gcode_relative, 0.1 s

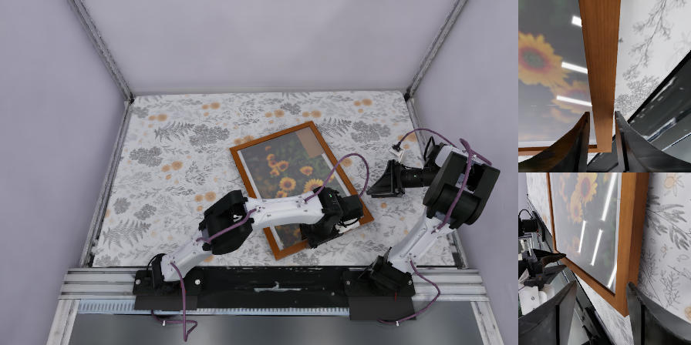R 263 -316 83, 20 85 -49, 21 -53 -82, 50. L 116 -111 41, -1 -7 -100, -93 -37 4, 24. Camera -158 19 959, 49 2 -87, 1 -100 -2

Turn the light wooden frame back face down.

T2 G91 G1 X1.1 Y0.4 Z6.5 A-0.2 B1.0 C0.0 S0.0
